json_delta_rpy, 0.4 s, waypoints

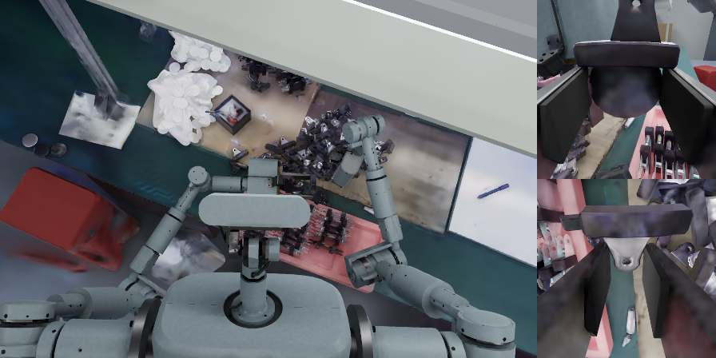R 482 -239 105, -12 14 -98, 88 -44 -17, 23. L 420 -135 194, -1 -100 0, -100 1 -1, 50. Camera 44 -17 1339, 33 0 -94, 2 -100 1

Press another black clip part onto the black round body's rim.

{"right": {"position": {"x": -45.9, "y": 21.7, "z": 16.9}, "rotation": {"roll": 41.6, "pitch": -17.7, "yaw": 1.8}, "grip": 0.21}, "left": {"position": {"x": 2.3, "y": 0.0, "z": 2.9}, "rotation": {"roll": -0.1, "pitch": 0.1, "yaw": -0.1}, "grip": 0.11}}
